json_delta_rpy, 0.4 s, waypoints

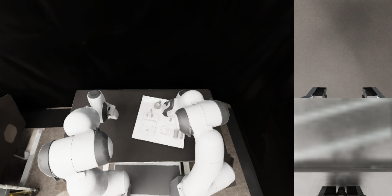R 504 -218 39, 1 0 -100, -24 -97 0, 11. L 423 311 181, 0 0 -100, -24 -97 0, 39. Camera -81 49 1200, 54 -2 -84, -3 -100 1

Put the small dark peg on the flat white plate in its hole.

{"right": {"position": {"x": -11.6, "y": 26.8, "z": 38.3}, "rotation": {"roll": -0.1, "pitch": 0.3, "yaw": 0.1}, "grip": 0.00}, "left": {"position": {"x": -0.2, "y": 0.0, "z": -0.1}, "grip": 0.51}}
